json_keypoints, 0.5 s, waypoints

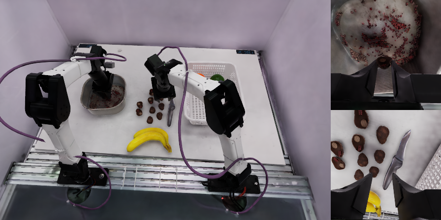R 349 -8 81, 36 9 -93, 24 -97 -1, 42. L 369 272 63, 22 -1 -98, -5 -100 0, 30. Camera -164 -49 821, 52 3 -85, 5 -100 -1
{"right": {"points": [306.1, -18.9, 192.5, 341.8, 22.5, 81.2, 356.4, -38.0, 80.8]}, "left": {"points": [342.7, 273.6, 179.8, 367.7, 247.5, 62.7, 370.2, 297.1, 62.7]}}

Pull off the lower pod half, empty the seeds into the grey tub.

{"right": {"points": [281.2, -36.6, 242.1, 319.7, 5.1, 131.8, 335.3, -55.7, 132.1]}, "left": {"points": [336.4, 275.0, 180.9, 352.8, 251.5, 62.1, 355.7, 297.9, 62.4]}}
